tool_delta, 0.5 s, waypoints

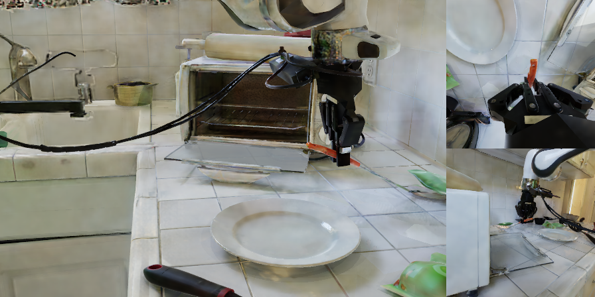R 200 250 775, 9 100 4, -16 -2 99, 16. Camera 330, 0 29 96, 100 0 0

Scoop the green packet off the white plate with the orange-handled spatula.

R523494498501493500484
